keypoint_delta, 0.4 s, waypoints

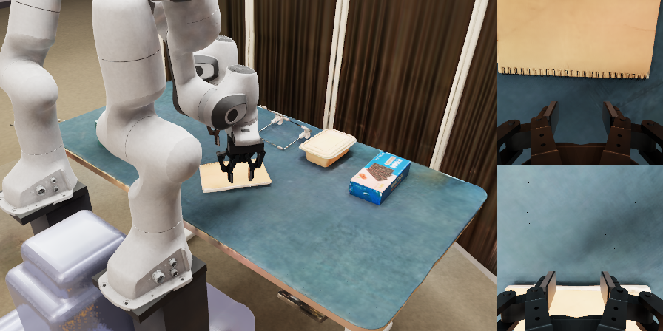R -22 734 1105, -1 100 5, -98 0 -21, 45. L -72 733 1317, 1 100 -6, -98 0 -22, 45. Camera 807, 0 53 85, 100 0 0

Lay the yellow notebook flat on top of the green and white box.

R500500499495501499504501501 L506504498505499502496499500
